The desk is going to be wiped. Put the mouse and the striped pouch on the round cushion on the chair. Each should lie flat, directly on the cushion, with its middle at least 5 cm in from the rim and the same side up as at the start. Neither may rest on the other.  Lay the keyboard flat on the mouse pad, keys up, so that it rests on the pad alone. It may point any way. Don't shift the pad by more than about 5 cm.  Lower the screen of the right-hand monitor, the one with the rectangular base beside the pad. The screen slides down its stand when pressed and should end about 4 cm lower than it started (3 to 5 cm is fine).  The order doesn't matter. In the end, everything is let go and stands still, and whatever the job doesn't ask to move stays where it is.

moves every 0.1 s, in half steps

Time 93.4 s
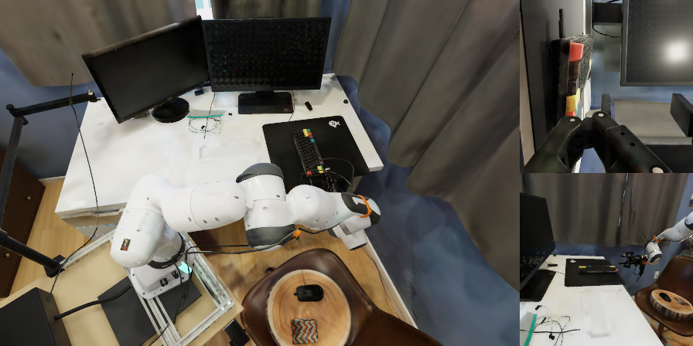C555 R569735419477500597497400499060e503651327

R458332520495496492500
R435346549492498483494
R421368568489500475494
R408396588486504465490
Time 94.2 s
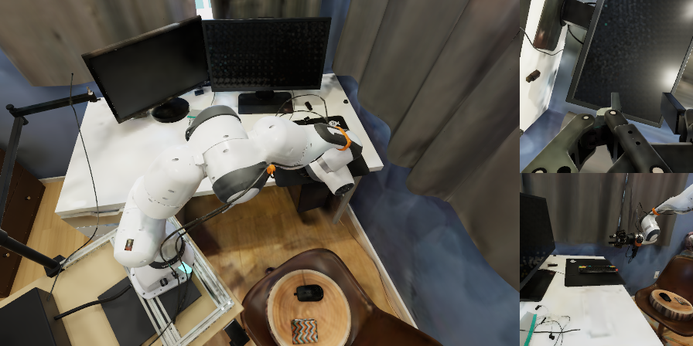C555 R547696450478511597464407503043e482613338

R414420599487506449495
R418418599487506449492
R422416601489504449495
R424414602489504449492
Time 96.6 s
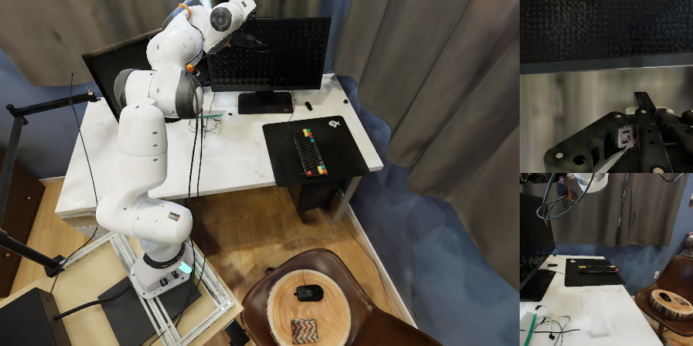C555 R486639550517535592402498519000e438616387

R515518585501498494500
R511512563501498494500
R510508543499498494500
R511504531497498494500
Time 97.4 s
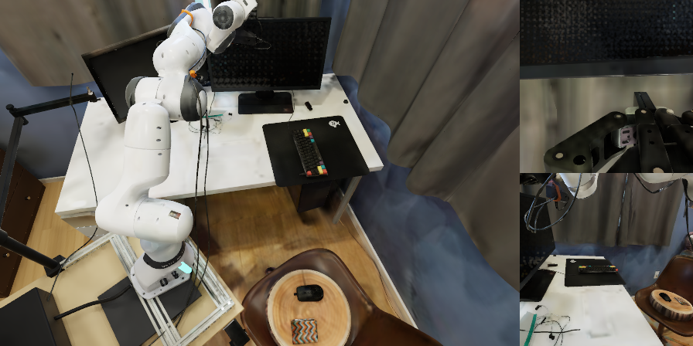C555 R487641558517535592402499519000e438625394

R505498514
R503490508
R498488502
R498490500
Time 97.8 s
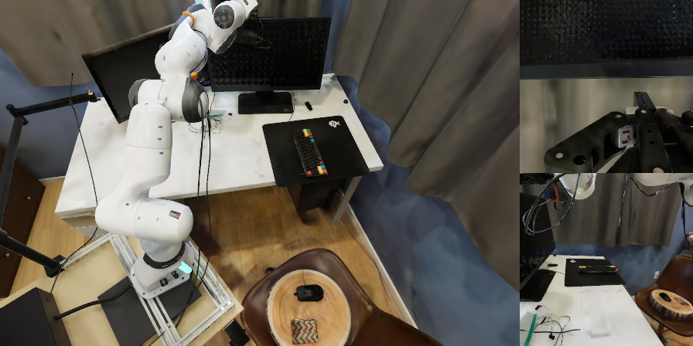C555 R487641559518535592402500519000e438628396

R500494498
hold
R502502496
R500504496
R500504496
R500504496
R500504496
R500504496
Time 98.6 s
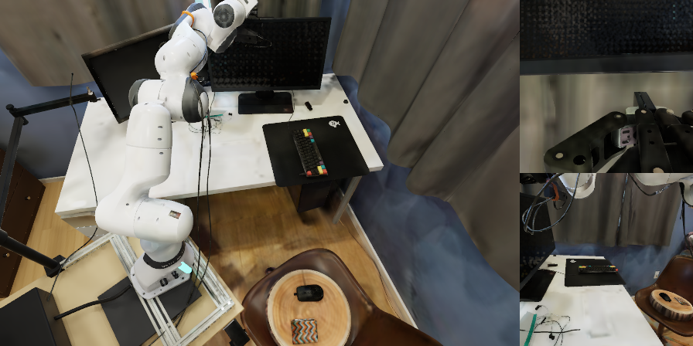C555 R487640559518535592402500519000e438628396

R500502496
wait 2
R500498496
R500498496
R500506496
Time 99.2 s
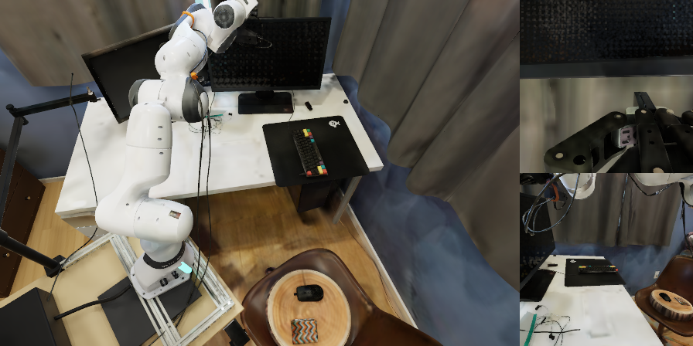C555 R487641559518535592402500519000e438628396

R500516496
R500528498
R500536498
R500542500
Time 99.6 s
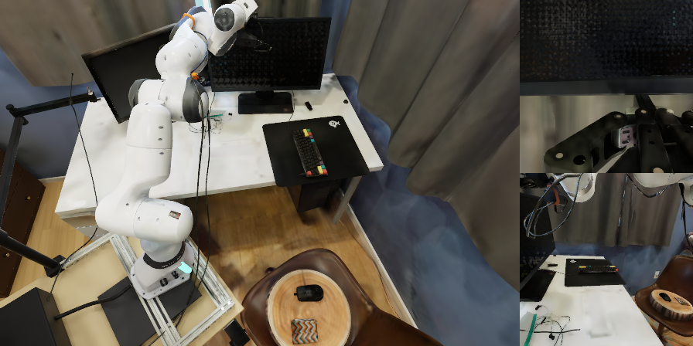C555 R487645559517536592402499519000e439628395

R502546500
R502560500
R502576500
R502592500
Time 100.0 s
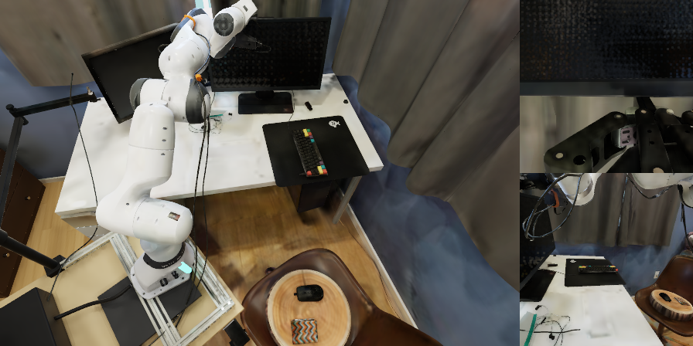C555 R487645559518532593402500519000e440628395

R502608500
R504624500494498501500
R504640502490498503500
R504654502488498505500
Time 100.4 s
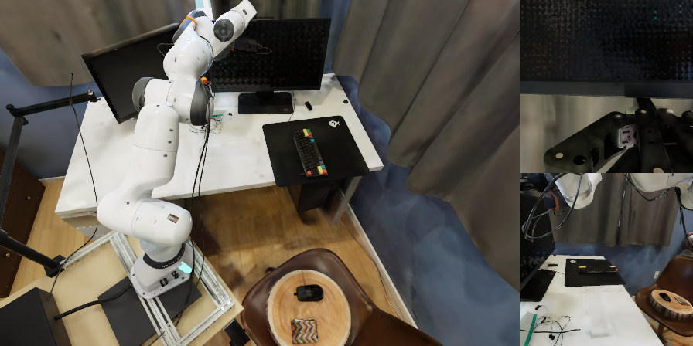C555 R487646559518529594402501519000e442629395

R504666502486500505500
R504666502486500505500
R504666502486500505500
R504652502486498505500
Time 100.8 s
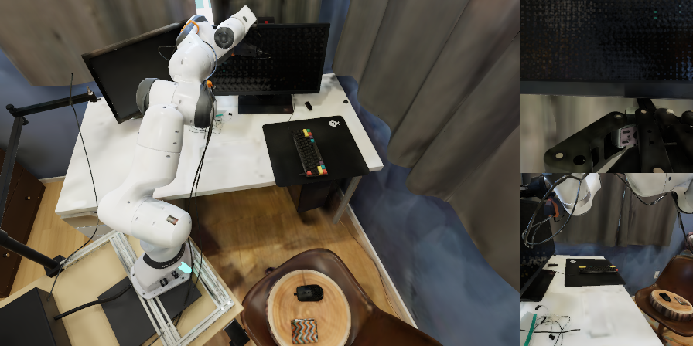C555 R487652559519528594402501519000e444631396

R504640500484498506500
R504628500484498506500
R504620500486498505500
R504616500486498505500
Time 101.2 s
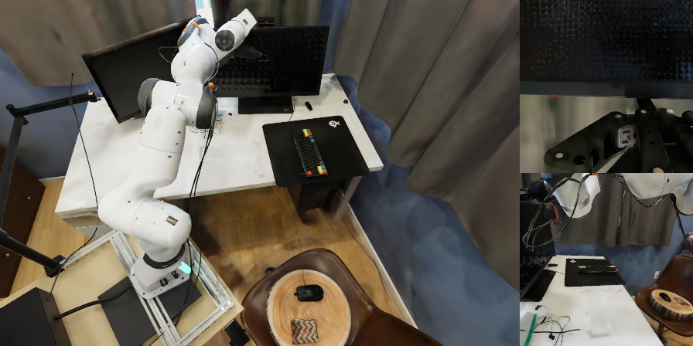C555 R487655559518529594402501519000e444632396

R504616500486500505500
R504616500486500505500
R504616500486500505500
R504616500486500505500
R504616500486500505500
R504616500486500505500
R504616500486500505500
R504616500486500505500
R504616500486500505500
R500500500500500500500
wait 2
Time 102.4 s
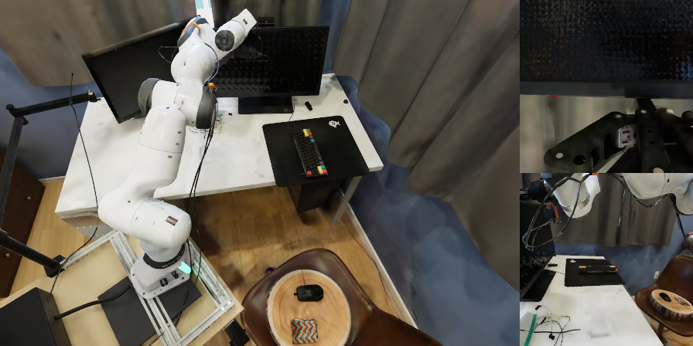C555 R486655559518529594402501518000e444632396

hold
R508502497
R510502497
R510490497
R508478497
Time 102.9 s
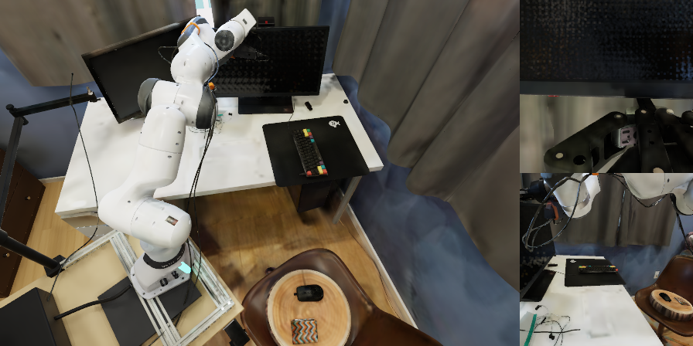C555 R486654559518529594402502519000e444631396

R505456489500500500514
R500436482500500502508
R497432448496500504540
R495440414491500507531
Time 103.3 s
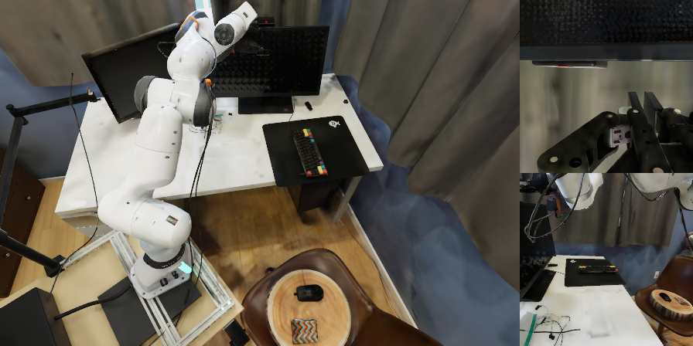C555 R488646556519527594402502519016e443626393

R494458386477498508540
R492474368467498509540
R491488370463498512540
R490496380465500512540
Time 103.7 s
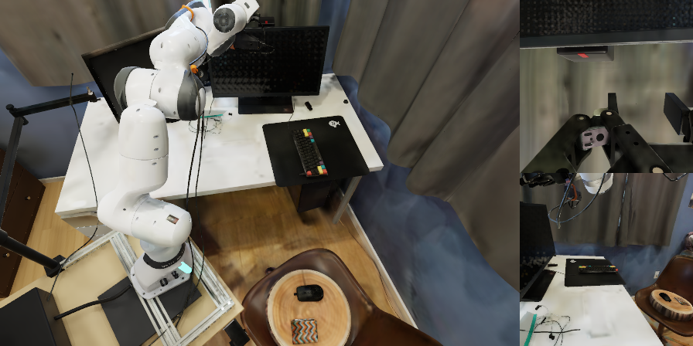C555 R489639542517540590402502518054e440611381

R486506407471500509539
R485512433479500506530
R484514461486500505520
R484514482492500503511
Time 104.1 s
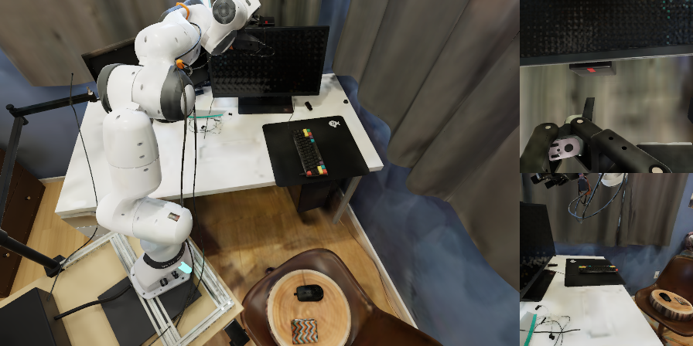C555 R489639532516548586402500518086e437603373

R485510495
R486506501
R488500503
R488496505
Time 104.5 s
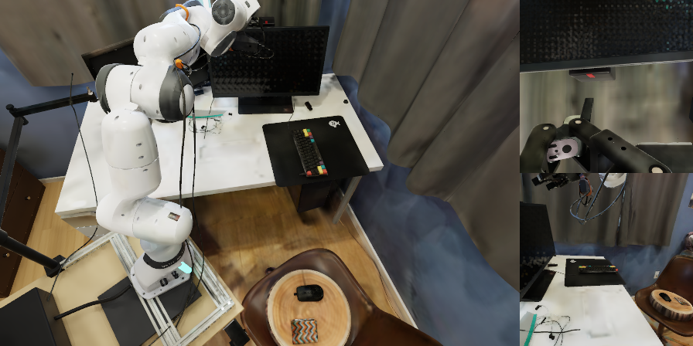C555 R488640531516550585402500518088e437603372

R490496503
R494498503
hold
hold
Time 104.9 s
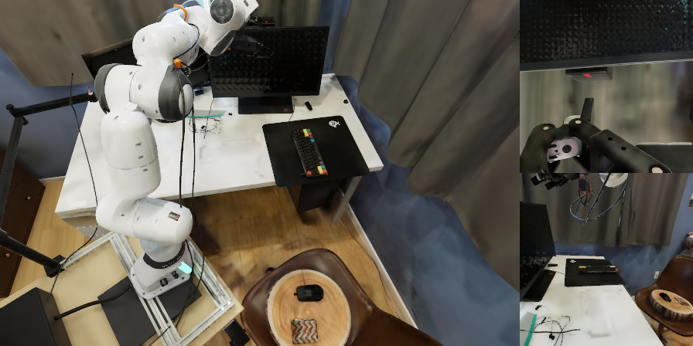C555 R487640531515550585402500518088e436602372

hold
hold
hold
hold
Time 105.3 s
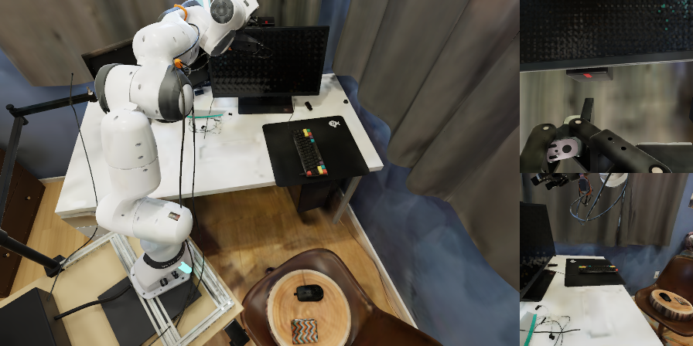C555 R487640531515550585402500518088e436602372

hold
hold
hold
hold
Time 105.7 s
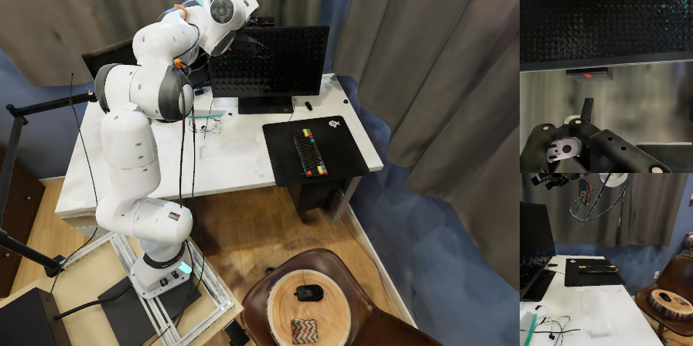C555 R487640531515550585402500518088e436602372

hold
hold
hold
hold
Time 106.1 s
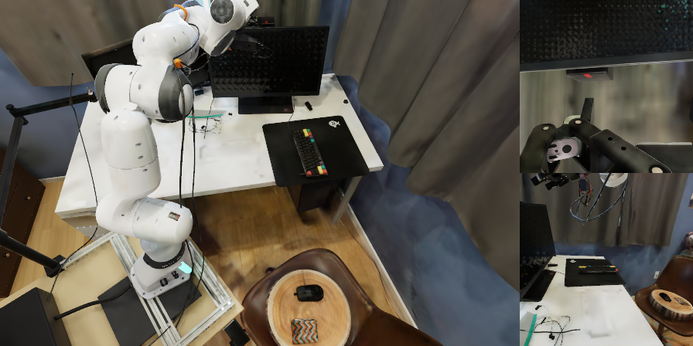C555 R487640531515550585402500518088e436602372

done
